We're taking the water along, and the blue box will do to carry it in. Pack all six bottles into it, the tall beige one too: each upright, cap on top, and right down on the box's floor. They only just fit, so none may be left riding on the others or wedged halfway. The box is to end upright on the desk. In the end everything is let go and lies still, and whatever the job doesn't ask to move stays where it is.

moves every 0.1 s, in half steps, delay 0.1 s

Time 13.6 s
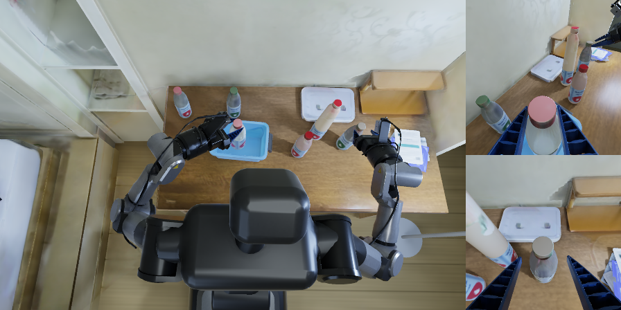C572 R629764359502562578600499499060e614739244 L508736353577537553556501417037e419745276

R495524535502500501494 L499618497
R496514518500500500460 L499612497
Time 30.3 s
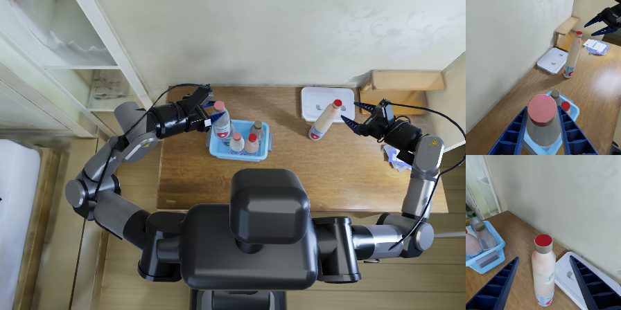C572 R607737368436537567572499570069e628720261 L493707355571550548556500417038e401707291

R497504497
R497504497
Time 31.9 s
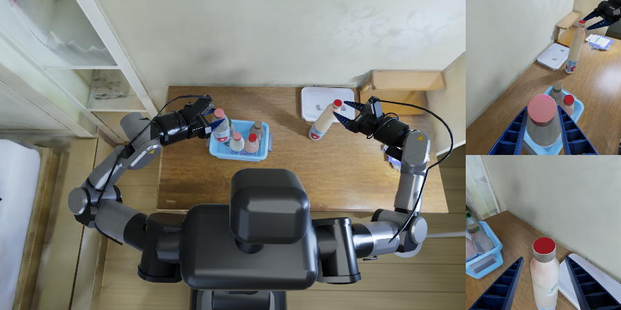C572 R599743375435538566572500570054e625723266 L492725355571550549556501417038e400718282

R485504517500500500460 L499616493
R497500507502500501460 L501616494e523568451
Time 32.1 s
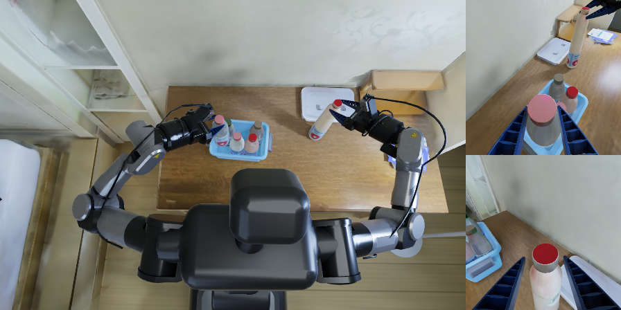C572 R597743376435538566571500570045e625724267 L492734355571550549556502417038e401723278

R503498503500502500463 L502612496e527564455
R503498503500502500468 L503606497
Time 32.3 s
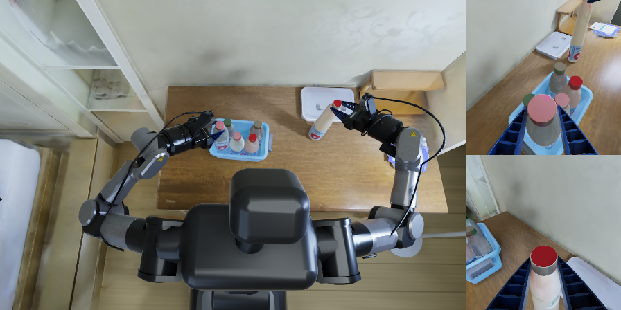C572 R597743377435537566571500570032e625724268 L492746355571550549556502417038e403729273

R502488501501500498468 L503592497
R500478500501500498468 L504584495
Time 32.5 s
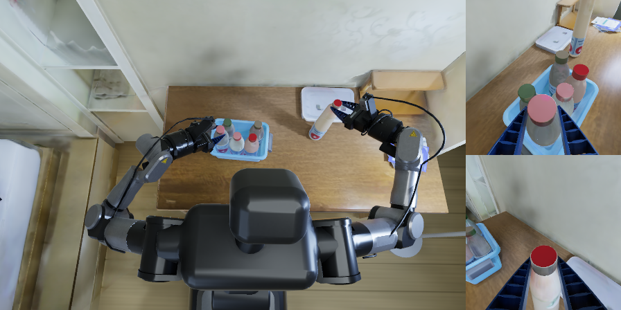C572 R597743377435538566572501570032e625723268 L492758355571550549556501417038e406735269

R489452499503498499490 L503558495
R478428501504494500490 L502538496
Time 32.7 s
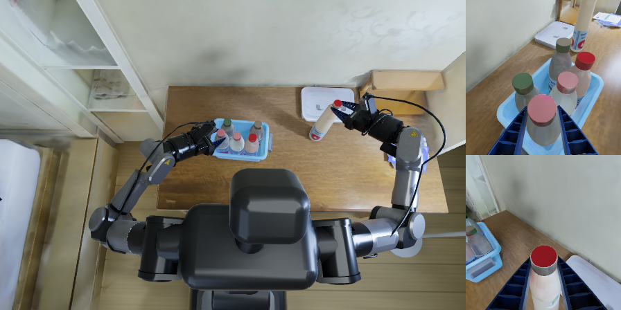C572 R596741376435539565571501570032e626722268 L492765355571551549556501417038e407737267

R453408501504488500490 L503516497500500500514
R435398499504482502490 L502506496500500500512
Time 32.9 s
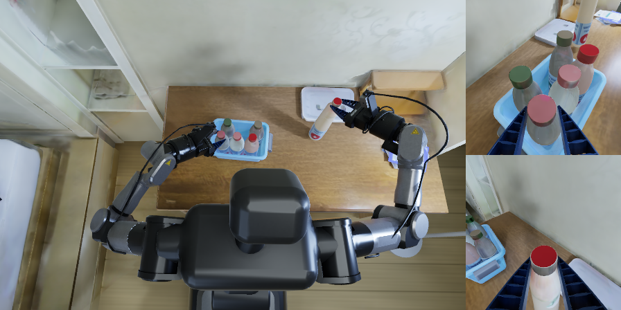C572 R592734376433539563569501573032e627719269 L492767355571551549556501417039e408738267

R418390496505478503490 L502502496500500500509
R416388497506478501490 L501506494
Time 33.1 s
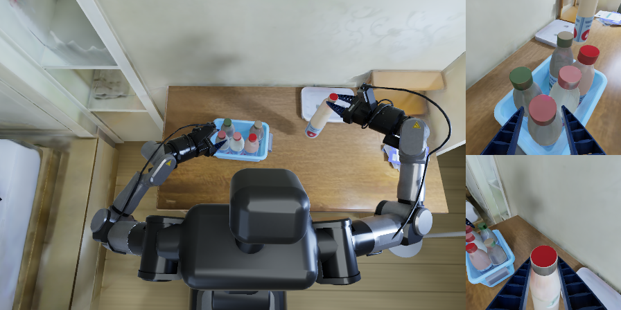C572 R586727375429539559564502577032e627716272 L492766356571550549556502417049e408738267

R412384495506476501490 L490494484
R415384494504476500490 L478482477
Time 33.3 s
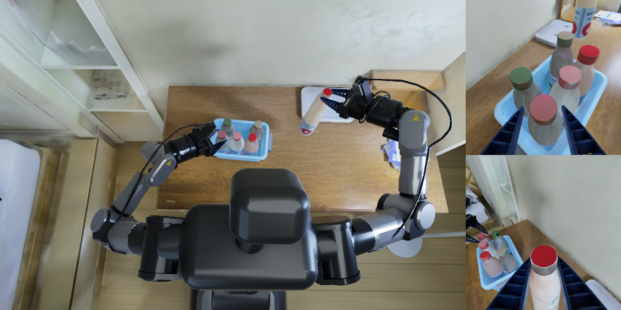C572 R576715374423539551556502583032e627711278 L492765355571550549556502417049e407737266

R413384493504478500490 L446460460
R413384493506478501490 L424444445
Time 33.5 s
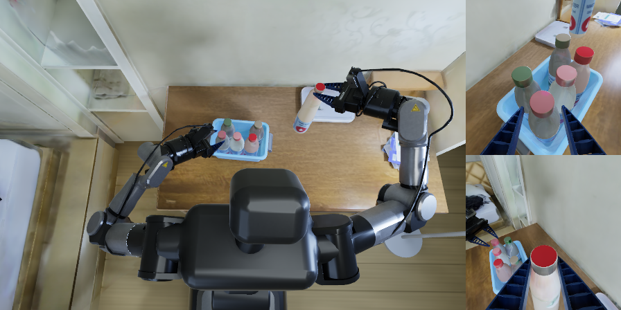C572 R569708373420539546551502586032e626707282 L489762352572549549556501417049e404735263

R409392491505478503490 L409442439498500504512
R407398492505478503490 L405444434497500503512e471448410
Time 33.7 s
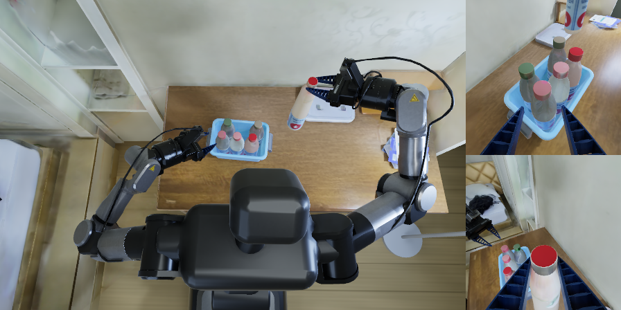C572 R560698372417540540544501590032e624702289 L480755347572549549556501417051e399729256

R409418491505478503490e469448552 L407446435497498501514e489462409
R411432492505480504490e469452543 L411444439500498500509
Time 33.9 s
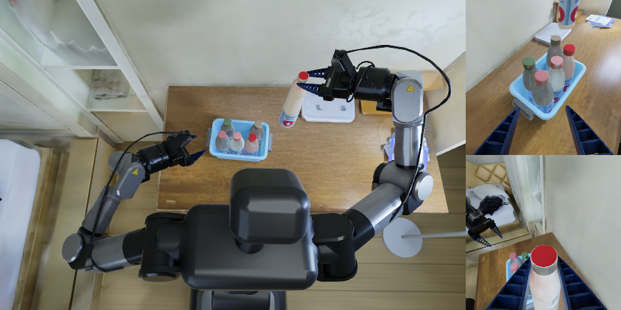C572 R548688371413539531534501594032e619697296 L468747338572550549556501417064e396722245

R413454493504484502490 L435462455497498501507
R408466491504484502490 L454478470
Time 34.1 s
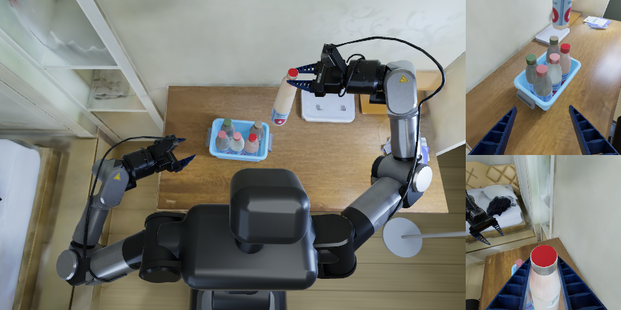C572 R540685370412539526528501596032e616694300 L461742334571550549556501417069e396720239

R395476489503482503490 L478492486
R385480487503480503490 L492502494
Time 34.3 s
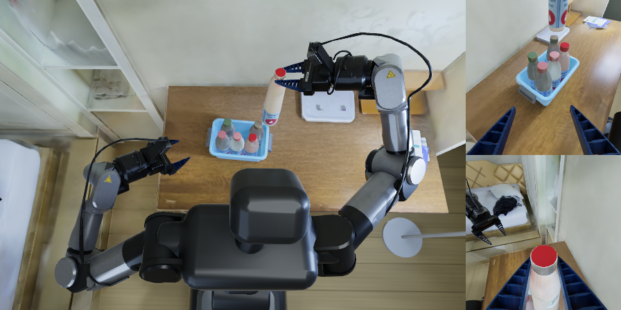C572 R529684369410539520522501598032e611693305 L459741332571550549557501418071e396719237

R398482488503482503490 L500504496
R414482491503486503490 L500504496
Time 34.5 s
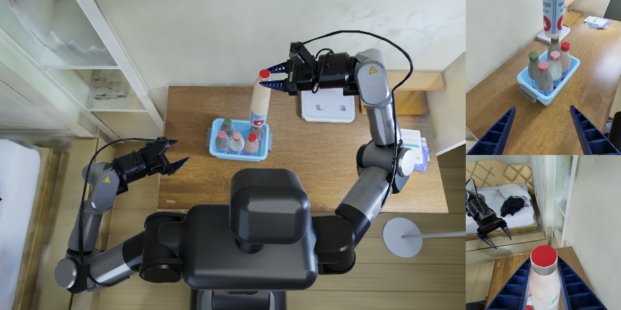C572 R518684367409539513515501599032e605693309 L458741332571550549557501418071e396719236

R444484496503492503490e475480517 L500504496
R464484497503494503490e488480508 L500504496
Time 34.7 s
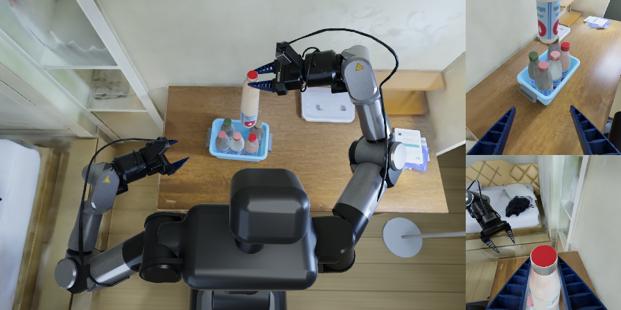C572 R512684366408538509510501599032e602692312 L458741332571550549556501417071e396719236

R488484501
R495484502
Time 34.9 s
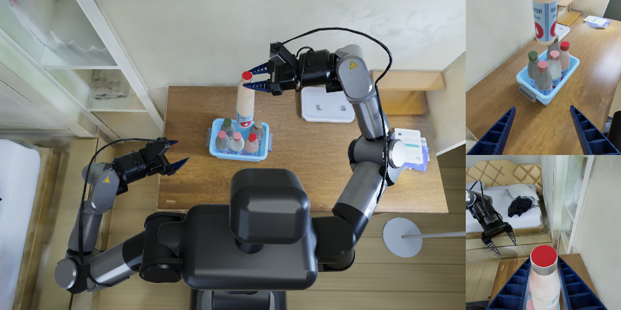C572 R511684366408539509510500600032e602691312 L458741332571550549556501417071e397719236

R496482500
R496484500
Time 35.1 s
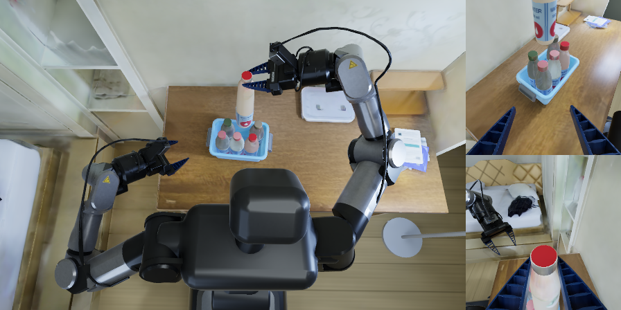C572 R510684366408539509510500600032e601690312 L458741332571551549556501417071e397719236

R497484501
R497484501
R498486499
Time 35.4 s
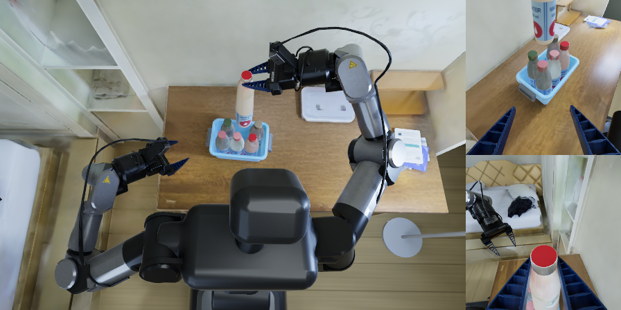C572 R510683366408538509510500600032e601690312 L458741332571551549556501417071e397719236

R499490502
R500496500
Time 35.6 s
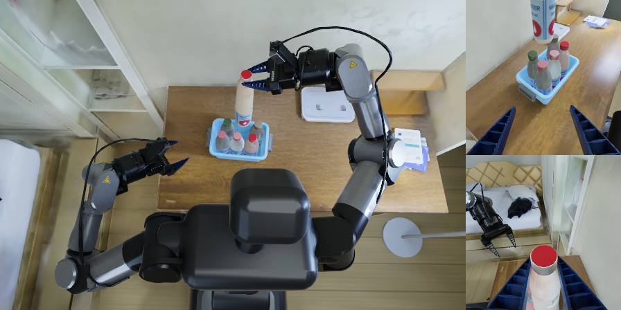C572 R510683366408538509510500600032e601690312 L458741332571551549556501417071e397719236

hold
hold
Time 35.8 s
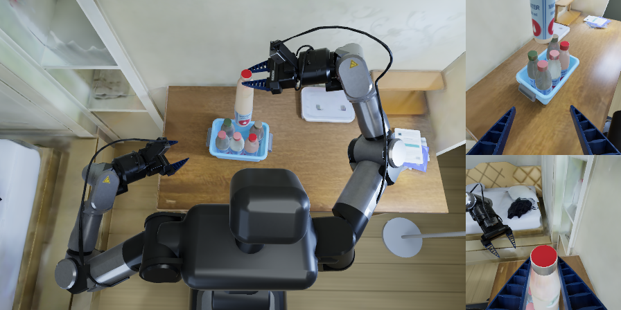C572 R510682366408538509510500600032e601690312 L458741332571551549556501417071e397719236

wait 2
R502518501
R501534503
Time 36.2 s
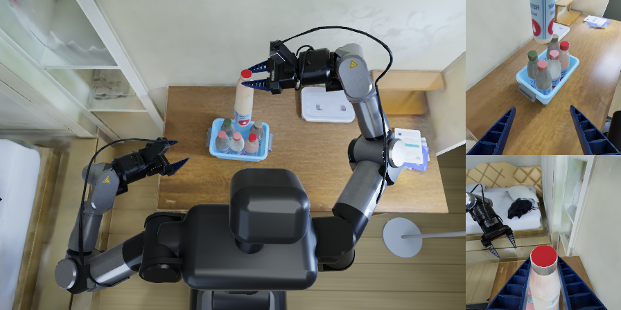C572 R510683366408537509510500600032e601691312 L458741332571551549556501417071e397719236

R503572503
R505600504
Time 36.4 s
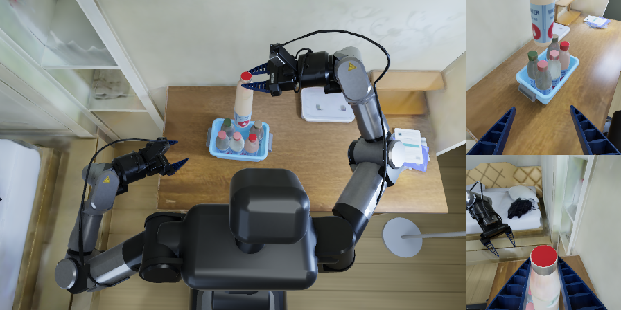C572 R510688367407536510510499600032e603695311 L458741332571551549556501417071e397719236

R505618503
R502620501496500498490
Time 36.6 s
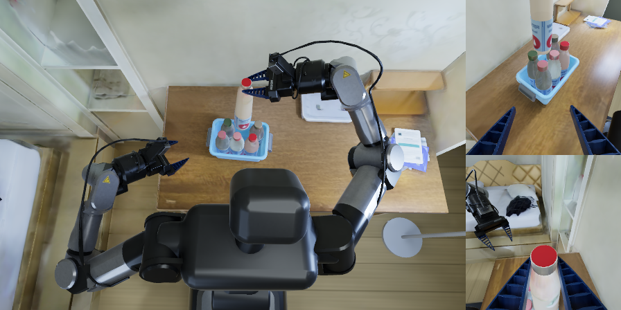C572 R511697367408537510510499599032e604699310 L458741332571551549556501417071e397719236

R501620498
R500620496
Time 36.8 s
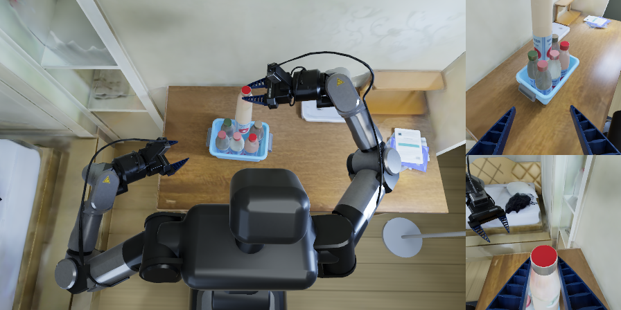C572 R511712368408537510510499599032e605707307 L458741332571551549556501417071e397719236

R498614495
R497610492
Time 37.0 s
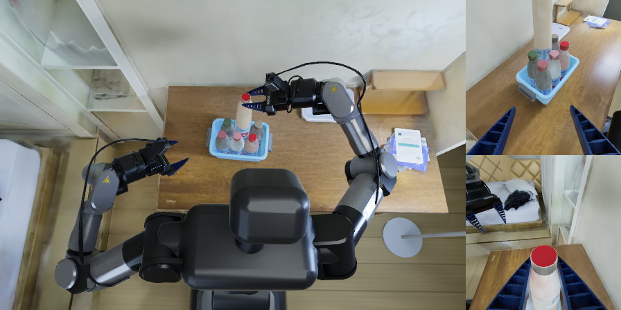C572 R511723367408537510510499599032e605713305 L458741332571551549556501417071e397719236

R499596493
R501588494
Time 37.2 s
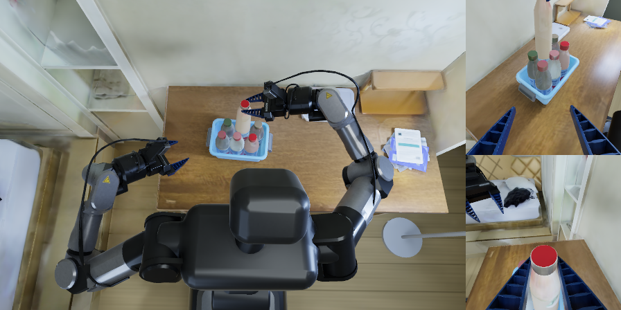C572 R511733367408537510510499599032e605717303 L458741332571551549556501417071e397719236

R498562495
R497542497e487526494
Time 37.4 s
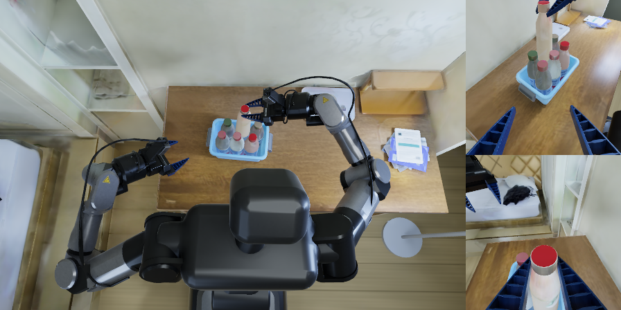C572 R511739367408537510510500599032e604720302 L458741332571551549556501417071e397719236

R496520498498500499514e490516498
R497506497498498499512
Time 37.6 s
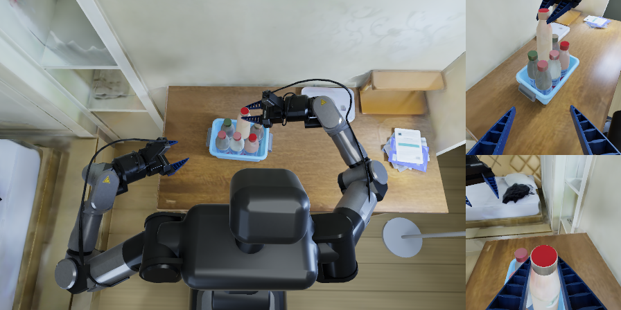C572 R511741367408538510511500599033e603722301 L458741332571551549556501417071e397719236

R500502496500498500509
R501512494
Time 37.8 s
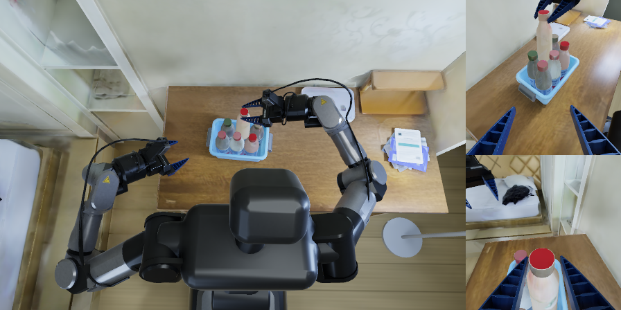C572 R511740367407537510511500599043e603722301 L458741332571551549556501417071e397719236

R518504490
R535492490
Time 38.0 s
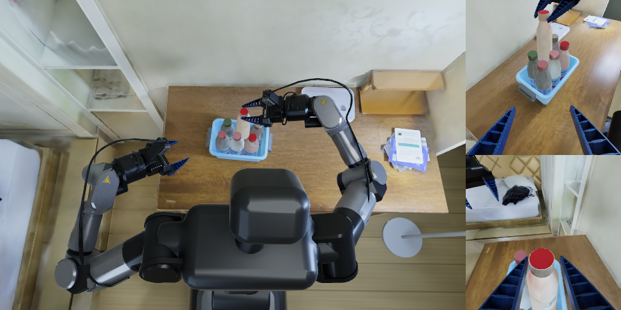C572 R512740367407536509510500599043e604722301 L458741332571551549556501417071e397719236

R575470490499500497516
R601458487499500497516
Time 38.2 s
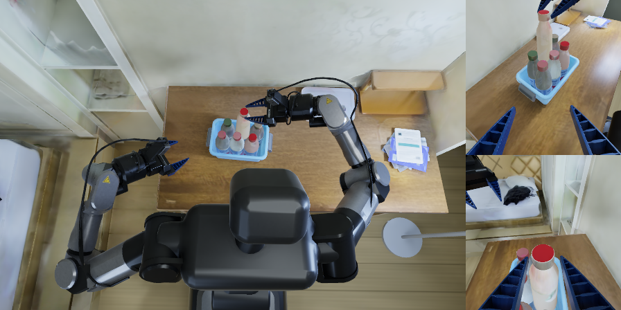C572 R516737366407536509510500599047e606720300 L458741332571551549556501417071e397719236

R587470492500500496521
R560486494499500497513
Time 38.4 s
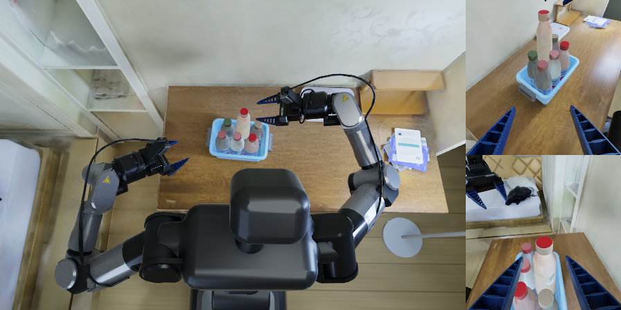C572 R526732365407537509510500600062e611717298 L458741332571551549556501417071e397719236

R528500495498500499506
R512508499
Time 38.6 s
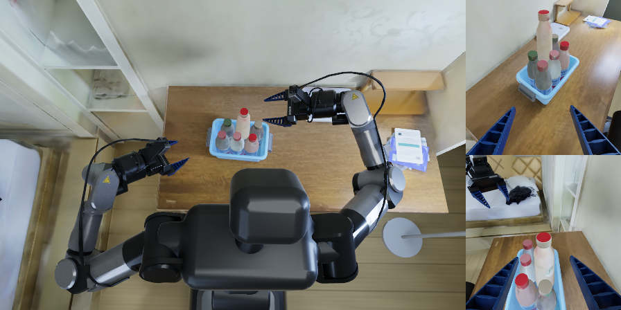C572 R530730365407537509510500599071e613716297 L458741332571551549556501417071e397719236

R503510495
R502510496
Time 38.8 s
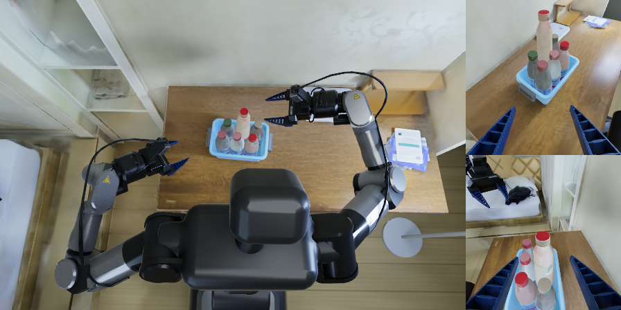C572 R531730365408537510510500599071e613716296 L458741332571551549556501417071e397719236

R502508496
R502508496
R502508496
R501506498
hold
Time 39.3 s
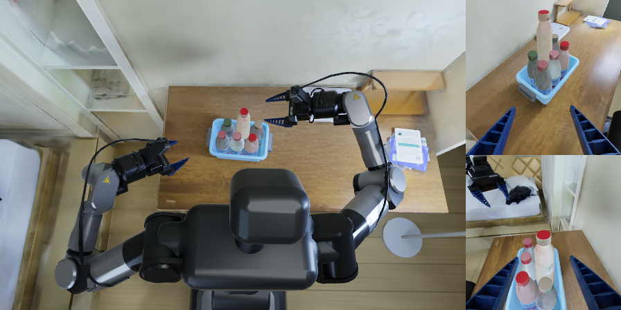C572 R531731365408537509510501599071e613716296 L458741332571551549556501417071e397719236

hold
hold
